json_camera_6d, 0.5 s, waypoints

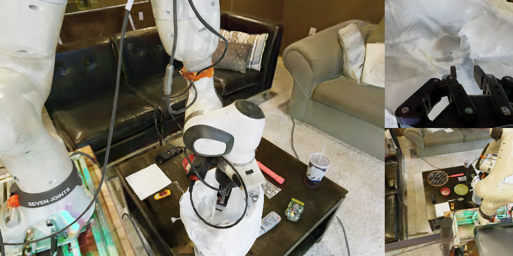R 85 223 731, -11 78 62, 30 -57 77, 30. Camera 899, -2 -81 -59
{"arm": {"position": [0.085, 0.223, 0.731], "rotation": [-0.947, -0.271, 0.172, 0.301, -0.568, 0.766], "gripper": 0.030}}

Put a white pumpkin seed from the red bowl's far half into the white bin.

{"arm": {"position": [0.081, 0.138, 0.668], "rotation": [-0.948, -0.272, 0.167, 0.298, -0.570, 0.766], "gripper": 0.084}}
